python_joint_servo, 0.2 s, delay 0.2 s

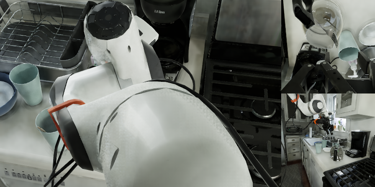R joints 3 -14 -17 -140 -16 151 17, 543 -138 275, 41 -16 -90, 32 95 -2, 53. Camera 3 9 906, 60 -21 -77, -35 -94 -2
arm.servo_j([0.055, -0.249, -0.293, -2.438, -0.274, 2.641, 0.295])
arm.gripper.move(0.053)

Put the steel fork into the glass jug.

arm.servo_j([0.054, -0.273, -0.292, -2.457, -0.315, 2.618, 0.339])
arm.gripper.move(0.052)
